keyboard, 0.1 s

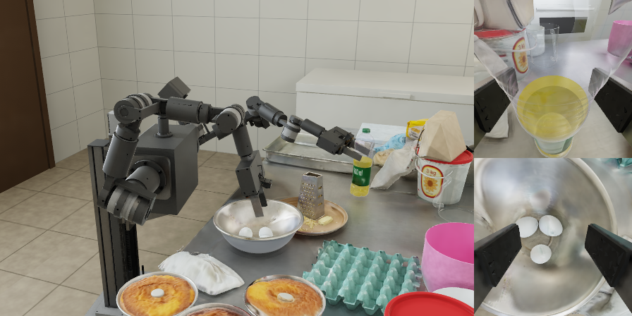R 73 657 1359, 26 96 -6, -21 0 -98, 62. L 474 628 1761, 78 30 -55, -57 0 -82, 69. Base. Head 0 44. Camera 806, 0 34 94, 100 0 0

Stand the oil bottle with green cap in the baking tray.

R> x1 L> a3 r5 w1 x8
